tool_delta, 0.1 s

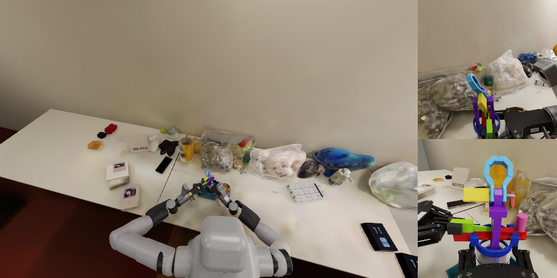R 26 1134 531, -62 17 76, 77 1 63, 62. L -17 1087 496, 77 11 63, 63 0 -77, 9. Camera 1269, 2 76 65, 100 -2 0

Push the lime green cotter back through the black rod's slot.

R499499500500500500491 L500498497501500500491
